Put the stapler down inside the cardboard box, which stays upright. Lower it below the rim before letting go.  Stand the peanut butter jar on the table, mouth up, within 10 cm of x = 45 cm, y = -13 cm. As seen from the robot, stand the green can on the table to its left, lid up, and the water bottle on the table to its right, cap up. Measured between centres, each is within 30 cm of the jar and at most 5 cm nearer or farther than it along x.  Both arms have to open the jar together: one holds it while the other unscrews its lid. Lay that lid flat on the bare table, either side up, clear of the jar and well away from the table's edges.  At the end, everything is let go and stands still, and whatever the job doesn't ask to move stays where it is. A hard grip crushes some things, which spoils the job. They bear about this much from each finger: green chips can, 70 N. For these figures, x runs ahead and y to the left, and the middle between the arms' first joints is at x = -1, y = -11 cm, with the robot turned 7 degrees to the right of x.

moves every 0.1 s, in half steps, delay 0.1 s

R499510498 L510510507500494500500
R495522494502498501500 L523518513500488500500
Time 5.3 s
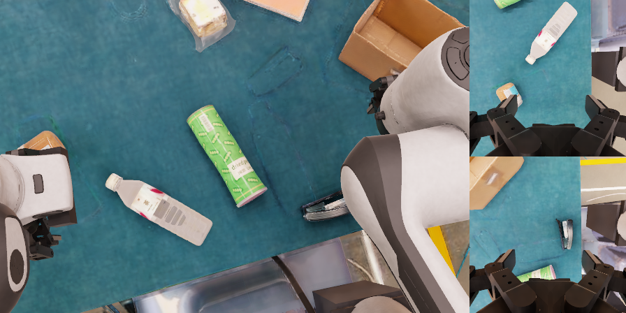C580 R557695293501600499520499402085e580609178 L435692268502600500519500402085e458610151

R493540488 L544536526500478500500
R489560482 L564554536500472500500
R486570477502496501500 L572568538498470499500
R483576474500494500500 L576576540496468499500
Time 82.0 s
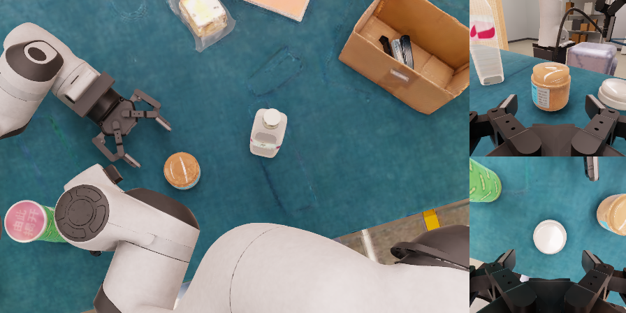C580 R456741262500600499581501558085e545608231 L464756301576524440438500421085e408660253

done
